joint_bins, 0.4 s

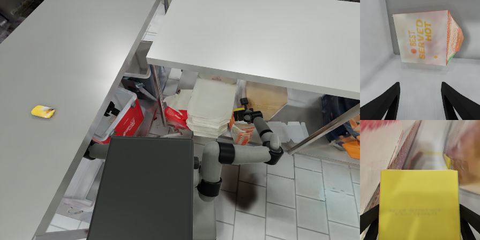R joints -41 73 -51 -89 69 29 -10, 476 -420 333, 54 11 -83, 21 -98 1, 85. L joints -23 68 -10 -76 -25 -42 -70, 467 472 361, 16 -7 -98, -88 44 -18, 48. Camera -170 -43 1449, 47 3 -88, 3 -100 -2

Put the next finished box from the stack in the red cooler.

123 140 126 118 133 126 125 229 131 145 127 116 145 131 136 106
